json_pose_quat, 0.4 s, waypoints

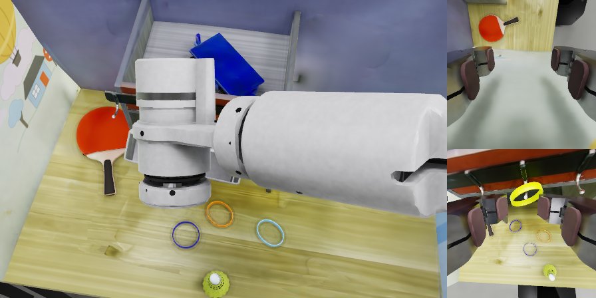R 472 70 339, 58 11 -81, -5 -98 -17, 52. L 427 433 514, -1 -3 -100, -100 0 1, 102. Camera 61 -51 1092, 45 7 -89, 15 -99 0
{"right": {"position": [0.472, 0.070, 0.339], "rotation": [0.076, -0.950, 0.050, -0.300], "gripper": 0.052}, "left": {"position": [0.427, 0.433, 0.514], "rotation": [0.011, 0.706, -0.708, 0.007], "gripper": 0.102}}

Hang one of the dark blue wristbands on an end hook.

{"right": {"position": [0.457, 0.071, 0.352], "rotation": [0.075, -0.950, 0.049, -0.299], "gripper": 0.078}}
